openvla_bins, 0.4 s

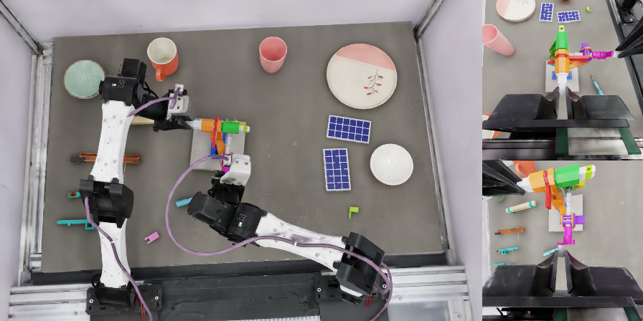R -52 61 1299, -9 -59 80, 97 14 22, 14. L -138 -97 1329, 85 22 48, -9 96 -28, 13. Camera 1441, 0 -26 -97

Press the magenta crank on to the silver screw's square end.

137 128 130 128 126 128 0 128 129 127 127 128 127 0
